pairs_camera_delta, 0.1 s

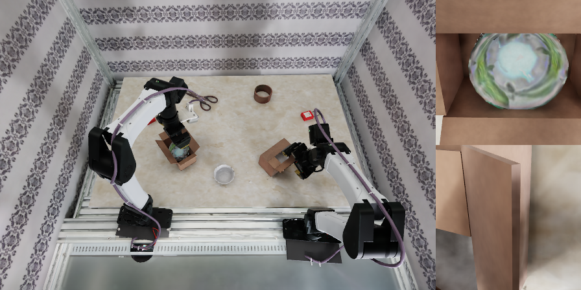R 281 65 918, -25 18 95, 55 83 -1, 69. L -161 -37 909, 1 51 86, 59 70 -41, 92. Camera 925, -2 -50 -87

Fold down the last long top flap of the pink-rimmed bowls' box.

R: position x=+0 y=+0 z=+0 rotation rx=+0.1 ry=+0.0 rz=+0.0 grip=-1 | L: position x=+0 y=+0 z=+0 rotation rx=+0.0 ry=+0.0 rz=+0.1 grip=+1
